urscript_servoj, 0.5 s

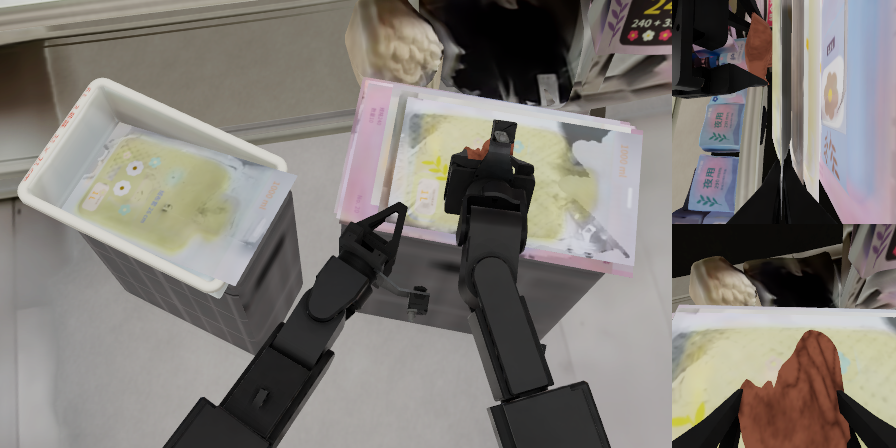R joints -25 0 18 -73 -5 -24 41, 594 -145 555, 82 -9 -56, -11 -99 0, 56. L joints 19 -2 -35 57 -77 18 5, 529 -31 526, 83 -55 0, 0 -1 -100, 2. Camera 109 37 1542, 37 1 -93, 3 -100 0
servoj([-0.4282, 0.0081, 0.3224, -1.2756, -0.0923, -0.4208, 0.7197]) # right
rq_move(112) # right
servoj([0.3395, -0.0264, -0.6184, 0.9880, -1.3402, 0.3088, 0.0813]) # left
rq_move(251) # left

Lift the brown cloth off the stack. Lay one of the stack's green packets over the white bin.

servoj([-0.4914, 0.0240, 0.3423, -1.4639, -0.0274, -0.4438, 0.9866]) # right
rq_move(128) # right
servoj([0.3257, -0.0612, -0.6108, 1.2136, -1.3192, 0.1335, 0.0563]) # left
rq_move(255) # left
